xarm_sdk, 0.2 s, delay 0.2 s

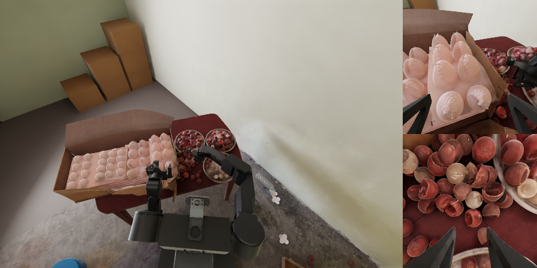R 548 47 70, 15 28 -95, 95 -29 6, 40. L 364 247 284, 93 2 -36, 3 -100 1, 99. Camera -110 -20 1204, 63 4 -78, 7 -100 1
right.set_servo_cartesian([548.0, 47.1, 70.2, 176.4, -17.9, 74.0])
right.set_gripper_position(344)
left.set_servo_cartesian([364.3, 247.3, 283.7, 178.8, -68.9, 2.5])
left.set_gripper_position(843)

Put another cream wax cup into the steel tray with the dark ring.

right.set_servo_cartesian([557.6, 65.2, 69.2, 174.2, -18.0, 78.9])
right.set_gripper_position(352)
